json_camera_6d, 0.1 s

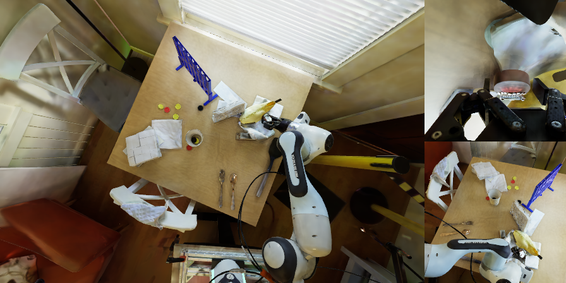R 308 -118 945, -43 -36 83, -90 24 -36, 66. Camera 962, 0 -6 -100
{"arm": {"position": [0.308, -0.118, 0.945], "rotation": [0.069, 0.902, 0.425, -0.903, 0.238, -0.359], "gripper": 0.066}}

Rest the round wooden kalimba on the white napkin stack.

{"arm": {"position": [0.306, -0.122, 0.946], "rotation": [0.069, 0.902, 0.427, -0.903, 0.238, -0.358], "gripper": 0.066}}
